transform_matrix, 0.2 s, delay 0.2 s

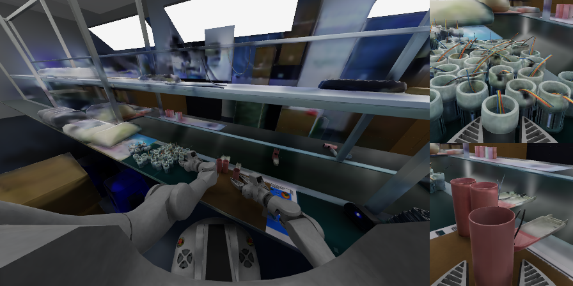R 293 -122 30, 85 41 -34, 43 -90 0, 51. L 474 247 23, 69 64 -34, 69 -73 1, 36. Base. Camera -237 22 584, 87 -2 -50, -1 -100 1
right matrix: 0.307 0.434 0.847 0.293 0.149 -0.901 0.408 -0.122 0.940 0.001 -0.341 0.030; gripper: 0.051
left matrix: 0.242 0.685 0.687 0.474 0.235 -0.728 0.644 0.247 0.941 0.006 -0.337 0.023; gripper: 0.036
base: 0.000 0.000 0.000

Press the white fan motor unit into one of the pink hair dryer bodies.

right matrix: 0.308 0.434 0.847 0.293 0.150 -0.901 0.408 -0.122 0.940 0.001 -0.342 0.029; gripper: 0.052
left matrix: 0.249 0.682 0.687 0.473 0.232 -0.731 0.642 0.245 0.940 0.000 -0.340 0.021; gripper: 0.038
